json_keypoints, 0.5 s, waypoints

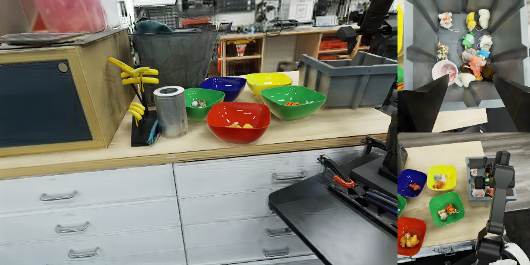R 363 -313 217, 30 -25 -92, -47 -88 9, 69. Camera -187 581 387, 81 -33 -48, -41 -91 -6
{"arm": {"points": [326.6, -282.7, 327.5, 383.3, -273.4, 213.2, 341.8, -351.7, 220.8]}}

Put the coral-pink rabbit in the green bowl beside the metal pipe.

{"arm": {"points": [366.6, -325.3, 184.3, 404.7, -334.2, 63.4, 359.8, -402.3, 83.4]}}
